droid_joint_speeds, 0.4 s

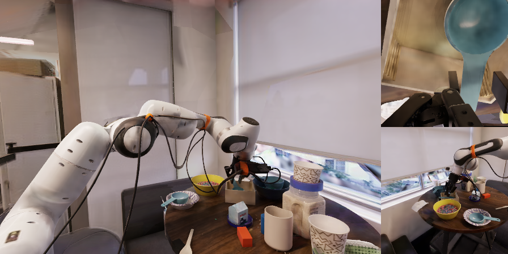R joints 6 35 -2 -74 30 117 -76, 761 161 77, 14 45 -88, -94 33 2, 36. Camera 172 -554 407, 43 90 -7, 90 -44 -2

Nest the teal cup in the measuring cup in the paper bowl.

[0.00, 0.02, 0.01, -0.02, 0.00, 0.05, -0.01, 0.58]
